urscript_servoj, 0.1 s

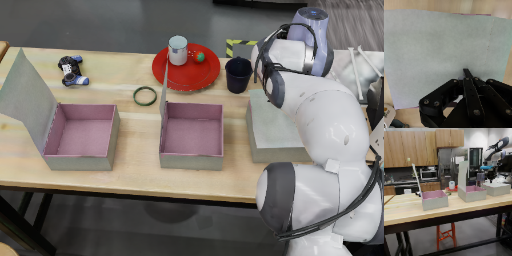R joints -40 18 12 -93 -4 112 79, 571 -320 103, 0 -1 -100, 96 -27 1, 0. Camera 5 175 941, 55 -19 -81, -32 -95 0
servoj([-0.6942, 0.3055, 0.2127, -1.6227, -0.0712, 1.9528, 1.3742])
rq_move(255)

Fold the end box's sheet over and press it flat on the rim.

servoj([-0.6822, 0.3563, 0.2144, -1.5469, -0.0757, 1.9170, 1.3917])
